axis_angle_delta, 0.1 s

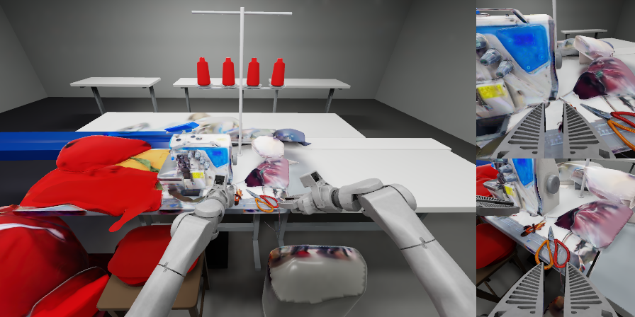R 604 -178 82, 60 44 -67, 59 -81 0, 38. L 689 61 90, 89 -11 -44, -15 -99 -5, 33. Base. Camera 48 24 651, 84 -2 -54, -1 -100 1

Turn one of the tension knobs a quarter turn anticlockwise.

right position: 0.0 0.0 0.0; rotation: 0.21 -0.36 0.91 0.1; gripper: 3.9
left position: 1.1 2.8 1.9; rotation: -0.03 -0.97 0.25 9.2; gripper: 2.9
base: 0.0 0.0 0.0
